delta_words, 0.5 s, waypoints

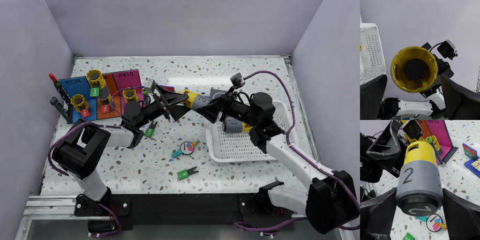R 88 716 456, -85 7 52, 49 49 72, 62. L 21 727 479, 85 -16 50, -14 -99 -7, 83. Camera 967, 0 87 49, 100 0 0

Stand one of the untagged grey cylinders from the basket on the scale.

R right 1 up 1 away 1 cw 1 close 17 L right 13 up 9 away 14 tipaway 2 ccw 1 close 11
